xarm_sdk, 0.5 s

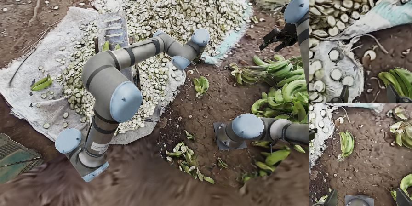R 315 -535 437, -1 26 -97, 0 -97 -26, 87. L 443 -242 206, 27 -10 -96, -38 -92 -1, 60. Camera -164 28 1032, 39 -2 -92, -8 -100 -1
right.set_servo_cartesian([315.5, -534.6, 437.1, -165.1, 0.4, 0.3])
right.set_gripper_position(847)
left.set_servo_cartesian([443.4, -242.3, 205.7, -179.2, -16.7, -22.8])
left.set_gripper_position(579)

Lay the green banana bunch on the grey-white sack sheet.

right.set_gripper_position(850)
left.set_servo_cartesian([339.4, -342.1, 114.9, -180.9, -21.6, -19.0])
left.set_gripper_position(582)
